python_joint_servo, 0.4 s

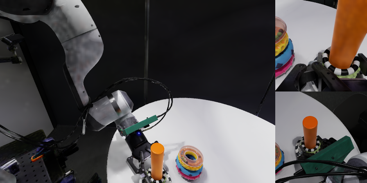R joints 1 38 -16 -127 -82 124 -19, 429 -326 55, -14 -90 -42, -99 15 0, 64. Camera 196 -486 533, 60 65 -47, 73 -69 -1
arm.servo_j([0.009, 0.662, -0.276, -2.208, -1.428, 2.172, -0.339])
arm.gripper.move(0.064)

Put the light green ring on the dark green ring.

arm.servo_j([0.006, 0.683, -0.275, -2.194, -1.432, 2.177, -0.327])
arm.gripper.move(0.088)
